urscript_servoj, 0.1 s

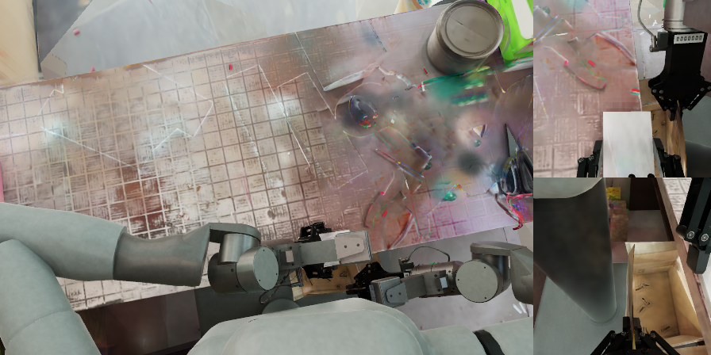R joints 31 90 -106 -127 10 -10 10, 80 -136 -53, 2 74 -67, 100 -3 0, 2. L joints -69 27 104 -132 -77 49 24, 163 -96 30, 0 -58 -82, -100 3 -2, 59. Camera 151 19 961, 17 -3 -98, -17 -99 0
servoj([0.5388, 1.5681, -1.8420, -2.2157, 0.1821, -0.1754, 0.1799]) # right
rq_move(247) # right
servoj([-1.1984, 0.4727, 1.8224, -2.2993, -1.3495, 0.8490, 0.4255]) # left
rq_move(41) # left

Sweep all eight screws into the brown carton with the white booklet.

rq_move(255) # right
servoj([-1.2590, 0.5023, 1.8240, -2.2789, -1.3478, 0.8323, 0.3544]) # left
rq_move(190) # left
